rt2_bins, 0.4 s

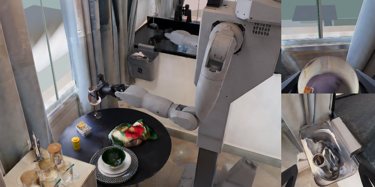R 671 -628 278, 75 -33 -57, -40 -91 -1, 88. L 722 206 286, 95 -6 -31, -7 -100 0, 76. Base. Camera -199 1527 1349, 34 -75 -56, -91 -42 0

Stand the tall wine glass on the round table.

0 128 128 128 128 128 128 0 125 95 74 125 129 123 52 128 128 128
